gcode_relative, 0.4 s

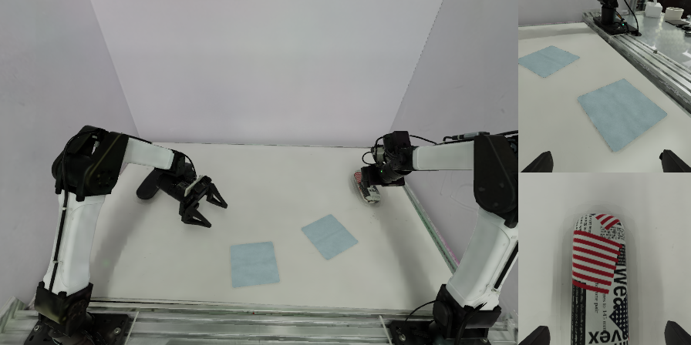R 461 -392 76, 57 -5 -82, 1 -100 7, 79. L 281 132 101, -43 -86 -28, -90 43 6, 78. Camera -182 4 656, 76 1 -65, 2 -100 1

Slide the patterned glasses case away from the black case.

T1 G91 G1 X0.4 Y0.1 Z-0.8 A-0.2 B-0.3 C0.0 S79.6
T2 G91 G1 X0.0 Y0.0 Z0.0 A0.0 B0.0 C0.0 S77.7
